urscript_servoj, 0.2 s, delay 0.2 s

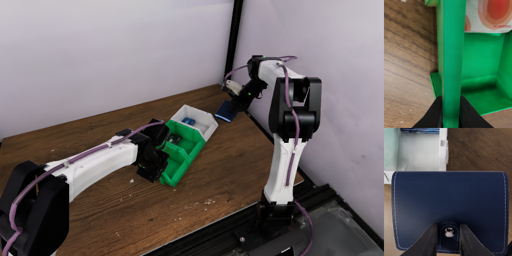R joints -23 113 97 -62 -23 -59, 417 -412 145, 34 27 -90, 62 -79 0, 19. L joints -51 119 92 -47 1 -87, 293 -53 73, 19 -22 -96, 57 -77 29, 11. Camera -117 0 707, 64 -27 -72, -39 -92 0
servoj([-0.3974, 1.9713, 1.7013, -1.0822, -0.3951, -1.0226]) # right
rq_move(199) # right
servoj([-0.8907, 2.0747, 1.6114, -0.8127, 0.0124, -1.5247]) # left
rq_move(223) # left

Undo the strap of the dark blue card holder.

servoj([-0.3975, 1.9713, 1.7027, -1.0822, -0.3951, -1.0226]) # right
rq_move(234) # right
servoj([-0.8901, 2.0759, 1.6246, -0.8079, 0.0097, -1.5139]) # left
rq_move(255) # left
